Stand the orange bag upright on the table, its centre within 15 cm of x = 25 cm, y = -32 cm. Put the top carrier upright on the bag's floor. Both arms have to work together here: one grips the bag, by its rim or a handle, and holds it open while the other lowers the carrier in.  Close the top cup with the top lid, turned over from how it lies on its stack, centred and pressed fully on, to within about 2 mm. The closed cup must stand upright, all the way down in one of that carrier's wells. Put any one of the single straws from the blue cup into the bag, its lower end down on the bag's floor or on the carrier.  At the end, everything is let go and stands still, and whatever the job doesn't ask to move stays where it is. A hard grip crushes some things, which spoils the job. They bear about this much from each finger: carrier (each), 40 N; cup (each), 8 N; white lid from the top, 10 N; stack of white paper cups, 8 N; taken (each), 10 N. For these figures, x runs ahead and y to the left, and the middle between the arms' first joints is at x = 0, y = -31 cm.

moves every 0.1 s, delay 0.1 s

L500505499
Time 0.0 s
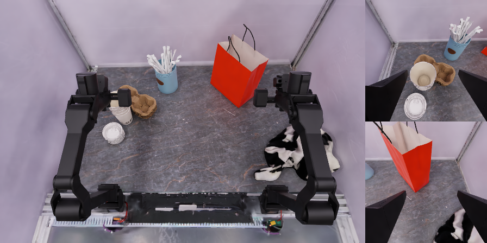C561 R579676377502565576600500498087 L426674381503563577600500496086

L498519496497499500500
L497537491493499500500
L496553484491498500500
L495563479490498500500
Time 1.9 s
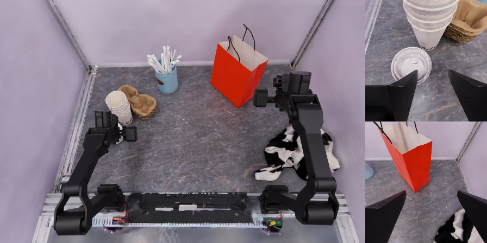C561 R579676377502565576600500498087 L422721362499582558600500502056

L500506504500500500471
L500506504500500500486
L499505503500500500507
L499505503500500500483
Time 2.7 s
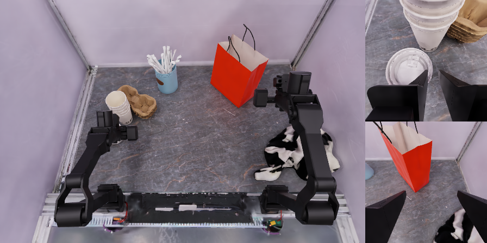C561 R579676377502565576600500498087 L422725365499582558600499502018

L500503502
L500504502
L500504502
L500504503
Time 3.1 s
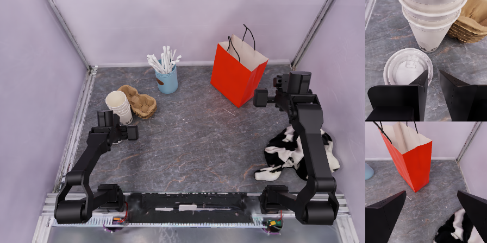C561 R579676377502565576600500498087 L422727366499582558600499502017

L500504503
L500505503
L500504502
L500503501500500500489
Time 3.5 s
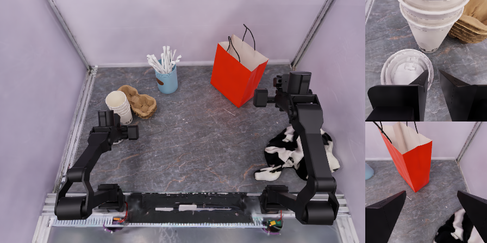C561 R579676377502565576600500498087 L422728367499582558600499502017

L500501501500500500489
hold
L500500500500500500505
hold
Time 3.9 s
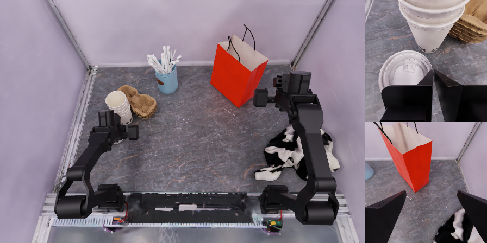C561 R579676377502565576600500498087 L422729367499582558600499502002

hold
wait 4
L500500500500500500496
hold
hold
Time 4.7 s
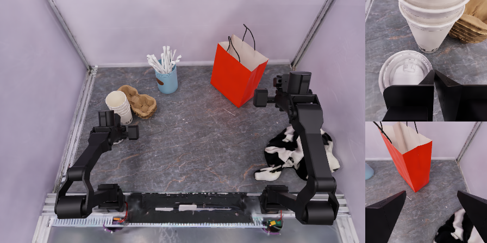C561 R579676377502565576600500498087 L422729367499582558600499502000

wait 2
L500491500500500500509
L500483499
L502478498503500499500
L505478498506500498500
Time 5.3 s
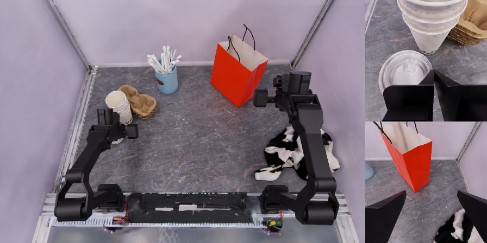C561 R579676377502565576600500498087 L422725367499582558600499502000

L508477497509500497500
L510476496511500496500
L511477495512500496500
L511478495513501495500
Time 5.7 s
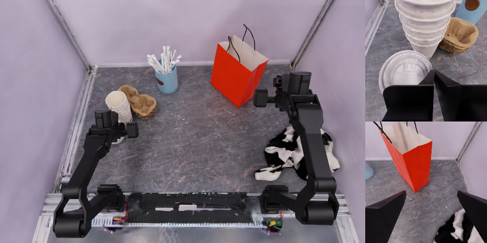C561 R579676377502565576600500498087 L425715366503574568600495502000

L511478495513501495500
L511478495513501494500
L512478494512502494500
L511478494512502494500
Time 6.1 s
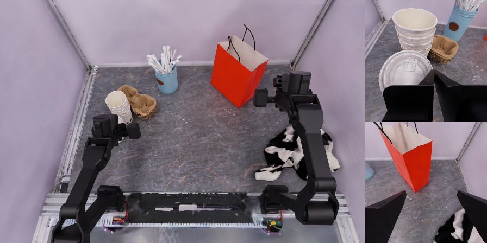C561 R579676377502565576600500498087 L430708365508562578599489499000

L513477494512502494500
L513477494512502493500
L513476494511503493500
L512476493511504493500
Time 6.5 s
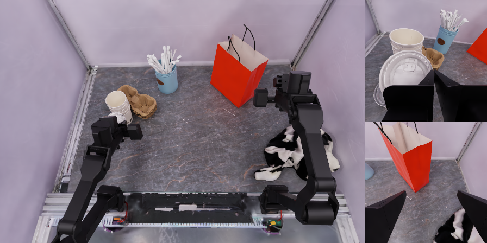C561 R579676377502565576600500498087 L435697362515545588598480493000

L508485496507503495500
L503496499502501498500
hold
hold
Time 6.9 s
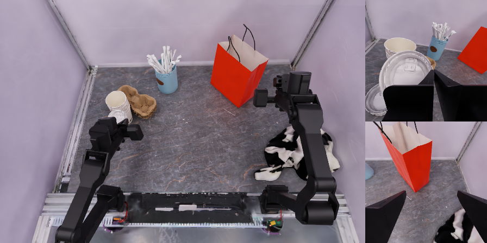C561 R579676377502565576600500498087 L438693361520537591596475488000

hold
hold
R492494496503501507500 L506489497504502497500
R483487493506502513500 L511480494508503494500
R478483491508503517500 L515474492510505492500
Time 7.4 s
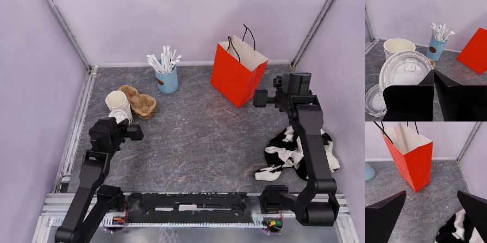C561 R577675376500563578600505497087 L439690360522534591596474486000

R477482490508502517500 L515474492510505491500
R477483489507501518500 L515474492509506491500
R476482489506500518500 L516474491508507491500
R476482490506499518500 L516472491508507491500
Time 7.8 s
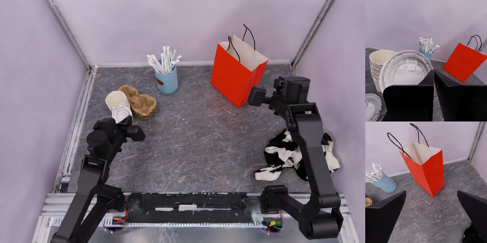C561 R568668372488553584596529495087 L445680358532518593590465476000

R476481489505498518500 L517472491507507490500
R475480488504497518500 L517471491506507490500
R475480488504496518500 L518471490506508491500
R475479488503496518500 L518471490506509491500
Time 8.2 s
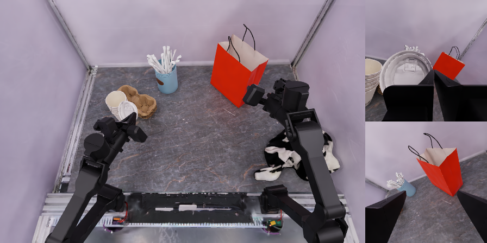C561 R558660368475542587586552500087 L452669354543505590582456463000

R474480488502495518500 L518472490505509491500
R474479488501494518500 L518471490504509491500
R473478487501493518500 L519470490504510491500
R473478487500493517500 L519471491503510491500
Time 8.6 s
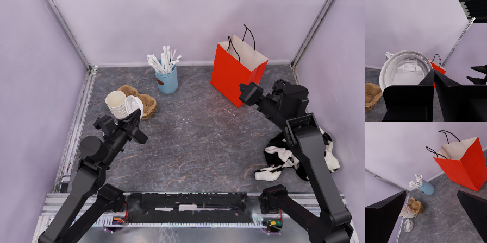C561 R547653364460532586570571507087 L459656350553491584571450450000

R474479487499493517500 L519471490503510491500
R474479487498492517500 L519471489502510491500
R473478487497491516500 L519471490502510491500
R473477487496491515500 L520470490501511491500
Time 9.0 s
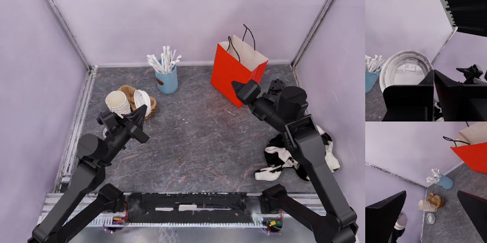C561 R536644359445522581551586511087 L467644346562481576556444439000

R473478487496491515500 L520470489501511491500
R473479487495490515500 L520470489501511491500
R473478486495490514500 L521472490501511492500
R473478487494490514500 L520470489501511492500
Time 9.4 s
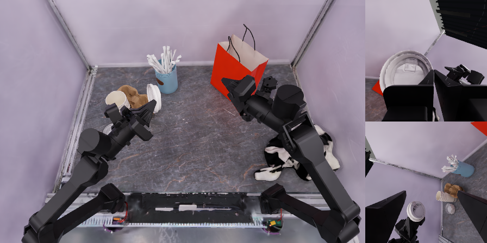C561 R525636354431514571530595511087 L476633343570473566540439432000

R473478486494490513500 L520471489500511492500
R473478487493489512500 L520470489500511492500
R472477486493489512500 L520470489500511492500
R473478487492489512500 L521470489500511492500
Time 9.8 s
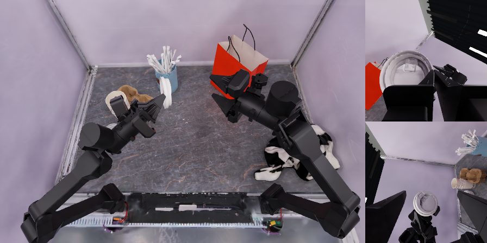C561 R513627349420507560512599505087 L484621338576464555522435427000

R473478486492489512500 L521470488500511492500
R485486493495494507500 L513482493500507495500
R494495497499498502500 L504494498
hold
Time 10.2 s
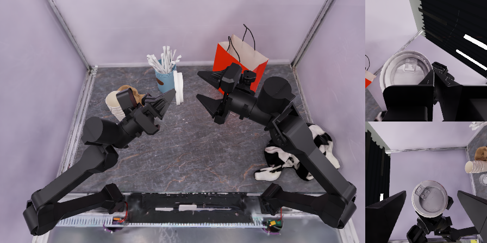C561 R505621345414501551499600496087 L491612335578458546508434425000

hold
hold
hold
R496499499
R491499499
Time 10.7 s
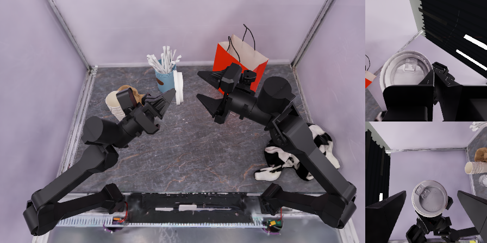C561 R504621345414501551499600497087 L491612335578458546508434426000

R491499499
R492499499
R492500499
R493499499
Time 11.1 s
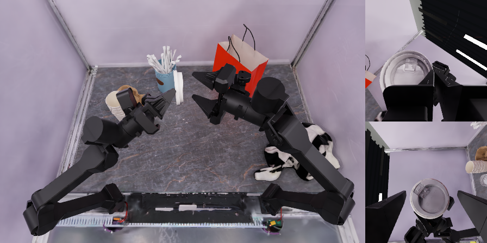C561 R501621344414501551499600497087 L491612335578458546508434426000

R494499499
R495499499
R495499499
R495499500
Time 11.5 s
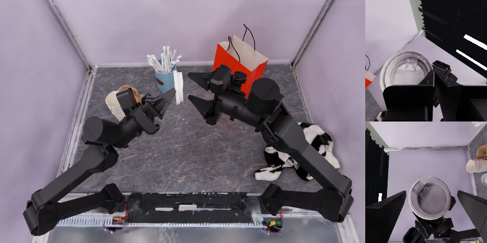C561 R498621344414501551500600497087 L491612335578458546508434426000

R495499500
R495500500
R496499499
R496500499
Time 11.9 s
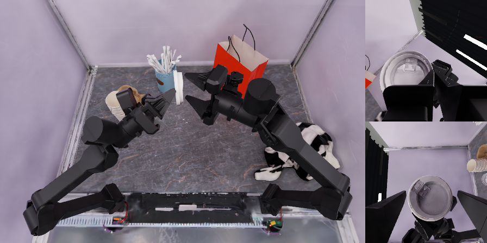C561 R496621344414501551500600497087 L491612335578458546508434425000

R495499499
R495500500
R496500500500500501500
R496500499
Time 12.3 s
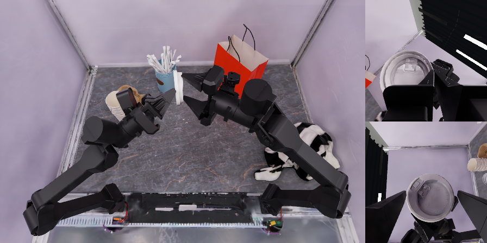C561 R495621343414501551500600497087 L491612335578458546508434425000

R495499500
R497499500
hold
hold
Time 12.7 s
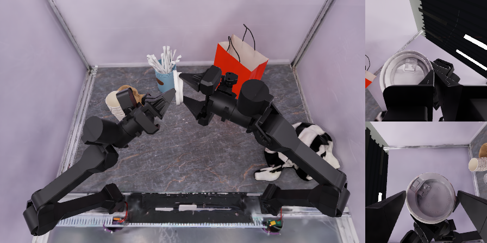C561 R493621343414501551499600497087 L491612335578458546508434425000

R500500500500500500488
R499500500500500500488
hold
hold
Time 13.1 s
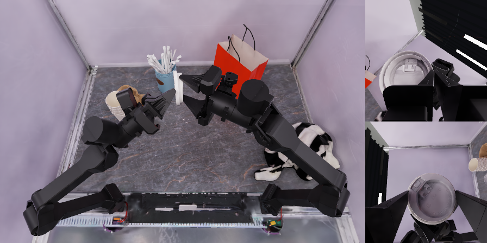C561 R493621343414501551499600497076 L491612335578458546508434426000

hold
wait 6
L500500500500500500514
L500500500500500500514
L500500499500500500507
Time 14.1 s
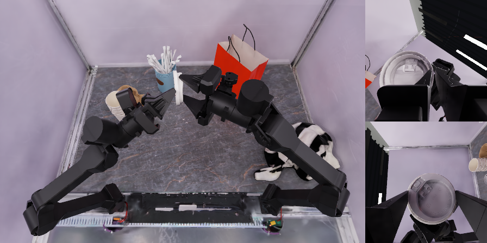C561 R493621343414501551499600497076 L491612335578458546508434426011

hold
hold
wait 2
L494496499
L489492499
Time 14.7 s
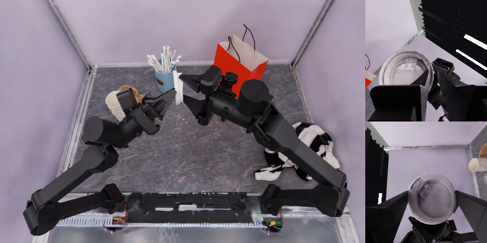C561 R493621343414501551499600497076 L491612335578458546508434426015

L482488498
L479486496
L474483496500496503513
L470481496499493507513
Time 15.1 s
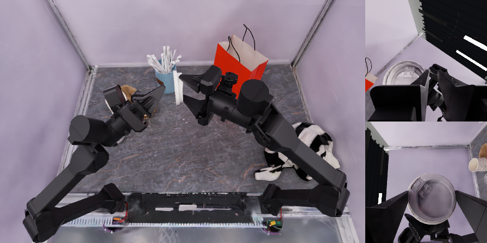C561 R493621343414501551499600497076 L483607334578458547509433426018

L469481497499489510526
L469481497499487511518
L470482497498486512529
L470482498498485512518
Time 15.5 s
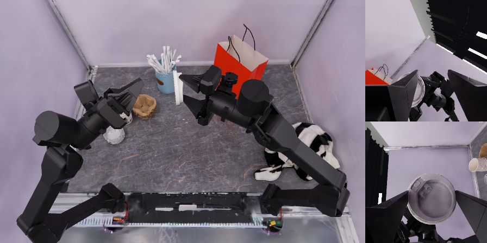C561 R493621343414501551499600497076 L471599333575469559529435430054

L482489498499491507509
L494496499500497502500
L501500502
hold
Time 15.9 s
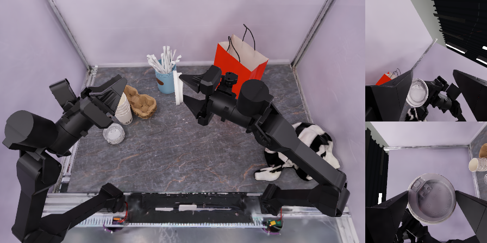C561 R493621343414501551499600497076 L464595331570475567541438433068

hold
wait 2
R498502501500500499500
R491507505501500496500
R483513508503499492500
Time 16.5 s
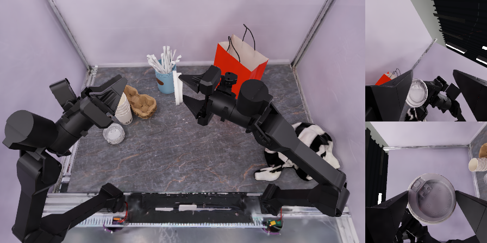C561 R492621344414501551500600497076 L464595331570475566541438433068

R474521512506499488500
R466529515508499484500
R459538517509498481500
R454545517511497478500
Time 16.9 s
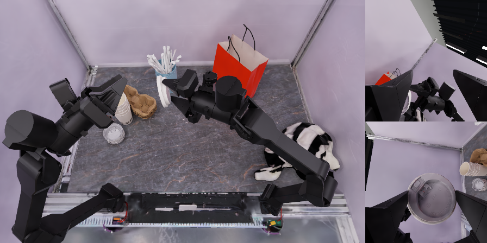C561 R481632348414513549518598506076 L464595331570475566541438433068

R450553516512495476500
R448560513513493474500
R448567510514491472500
R448573505515489472500
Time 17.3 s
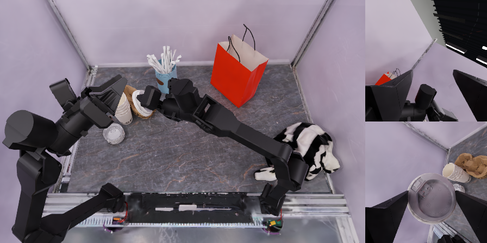C561 R461655354418535545549584524076 L464595331570475566541438433068

R452577502516488472500
R456581498516486472500
R461582494515485472500
R467581491514484473500
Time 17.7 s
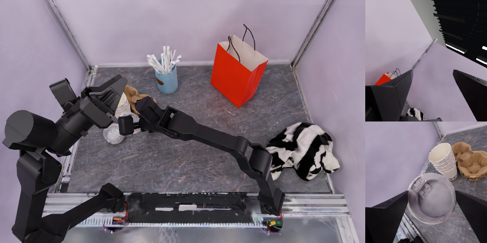C561 R443688353428558539569552551076 L464595331570475566541438433068

R473578490513483475500
R478574488512483478500
R484567488510485480500
R488557487509487483500
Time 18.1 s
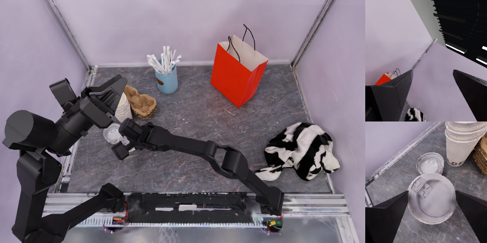C561 R433719348442574534565518573076 L464595331570475566541438433068

R493546490507489486500
R496534493505491490500
R498519496503495494500
R499506500502498498500
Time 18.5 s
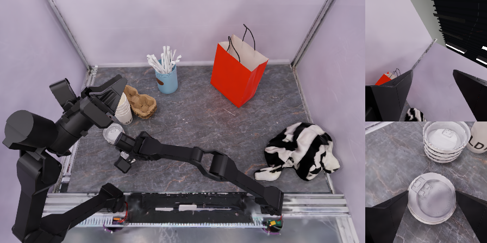C561 R431737344450581532555501583076 L464595331570475566541438433068

hold
hold
hold
hold
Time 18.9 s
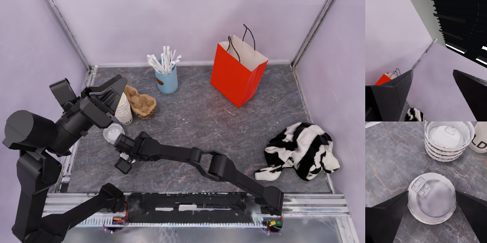C561 R431737344451581532554499584076 L464595331570475566541438433068

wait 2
R500502499
R500504500
R500505500
R500504501
R500505500
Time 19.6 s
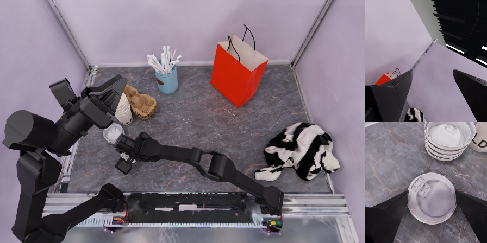C561 R431738344451581532554499584076 L464595331570475566541438433068

R499505500
R500503501
R500501500
R500501500500500500511
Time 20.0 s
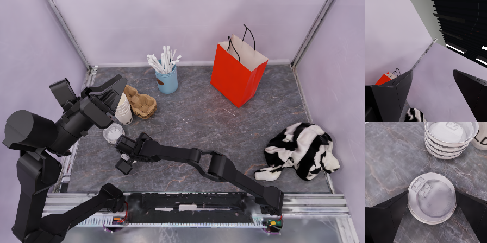C561 R431740344451581532554499584076 L464595331570475566541438433068

R500501499499500500511
R500501501500500500506
hold
hold
